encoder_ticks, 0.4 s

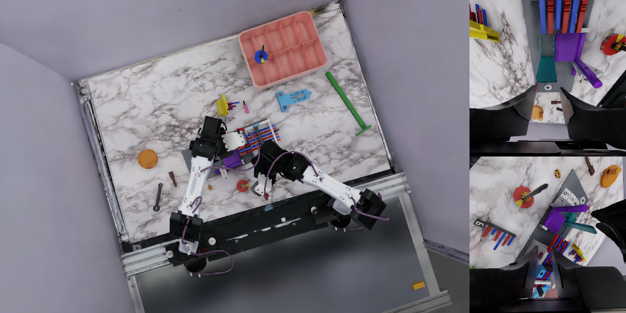R joints 39 86 59 -37 -30 -95, 243 -37 120, -2 64 -77, 64 60 48, 28. L joints -30 115 102 -69 13 55, 345 100 123, 2 -26 -97, -100 -8 0, 49. Camera 228 49 1462, 5 -1 -100, -29 -96 0
2492,3026,2723,1632,1708,971,28,1709,3352,3212,1268,2198,2670,49

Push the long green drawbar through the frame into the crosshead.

2419,2989,2824,1491,1842,1210,60,1710,3358,3214,1269,2197,2670,50
